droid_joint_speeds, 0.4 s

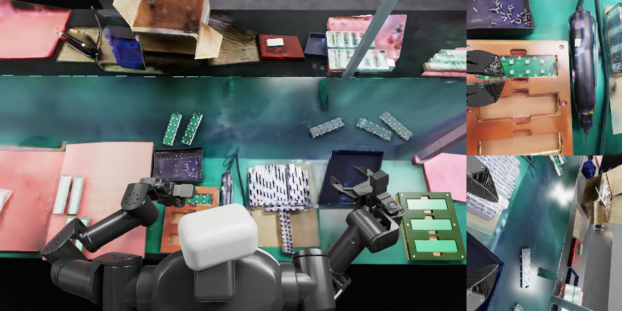R joints 3 -7 -47 -129 31 48 92, 381 -446 237, 77 31 -56, 37 -93 -1, 92. L joints -19 57 -47 -134 -21 54 -74, 306 168 93, -1 -28 -96, -99 12 -2, 3. Camera 38 -44 1337, 35 0 -94, -2 -100 -1

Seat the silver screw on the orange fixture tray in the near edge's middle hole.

[0.00, 0.00, 0.00, 0.00, 0.00, 0.00, 0.00, 0.00, -0.86, -0.51, -1.25, 0.25, -1.13, 0.73, -0.79, 1.00]
